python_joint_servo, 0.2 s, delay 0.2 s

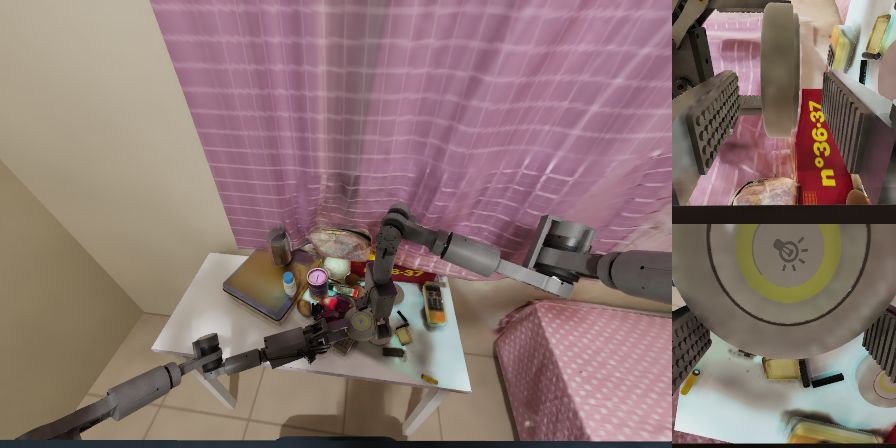R joints -43 89 45 -81 43 97 -36, 416 -100 131, 0 0 -100, 98 20 0, 77. L joints 70 102 -60 -48 -145 44 -132, 393 -19 134, 32 -95 0, -2 -1 -100, 45. Torso joints 206. Base. Camera 58 0 825, 73 0 -68, 0 -100 0
right.servo_j([-0.758, 1.561, 0.785, -1.421, 0.751, 1.687, -0.634])
right.gripper.move(0.077)
left.servo_j([1.228, 1.789, -1.052, -0.843, -2.527, 0.766, -2.300])
left.gripper.move(0.045)
torso.move(0.206)
base.move(0.000, 0.000, 0.000)

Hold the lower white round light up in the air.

right.gripper.move(0.066)
left.servo_j([1.221, 1.795, -1.052, -0.832, -2.526, 0.764, -2.293])
left.gripper.move(0.000)
